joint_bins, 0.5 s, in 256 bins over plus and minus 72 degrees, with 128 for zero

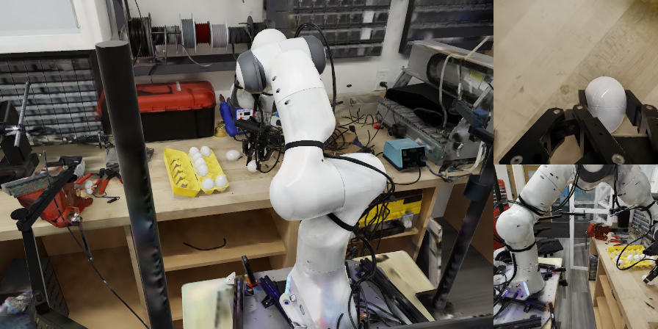R joints 12 42 -17 -94 29 119 29, 624 21 33, -21 24 -95, 75 66 0, 45. Camera -585 289 772, 84 -17 -51, -20 -98 0

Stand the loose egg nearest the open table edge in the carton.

134 118 128 106 139 143 144 11
